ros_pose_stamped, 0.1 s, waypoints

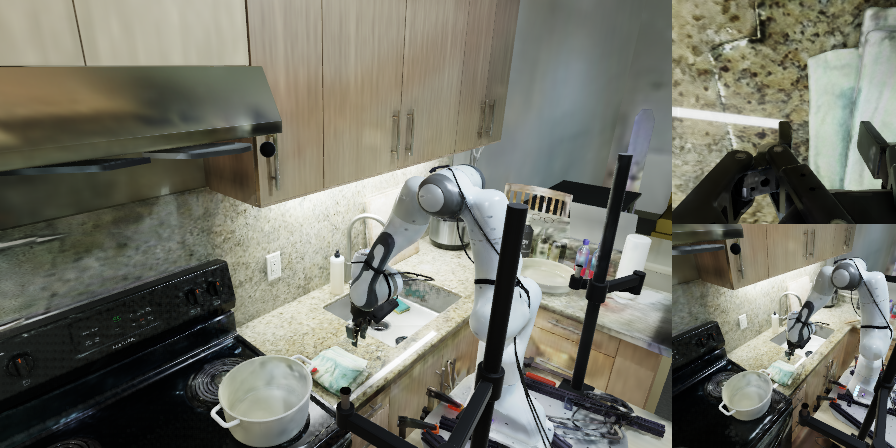R 472 17 78, 4 1 -100, -14 99 0, 49. Camera -334 938 977, 66 -66 -36, -71 -71 0
pose: {position: {x: 0.4724, y: 0.0165, z: 0.0777}, orientation: {x: -0.069, y: 0.997, z: 0.004, w: 0.023}}
gripper: {position: 0.0486}

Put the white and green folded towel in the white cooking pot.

pose: {position: {x: 0.4822, y: 0.0131, z: 0.0809}, orientation: {x: -0.077, y: 0.997, z: 0.001, w: 0.031}}
gripper: {position: 0.0481}
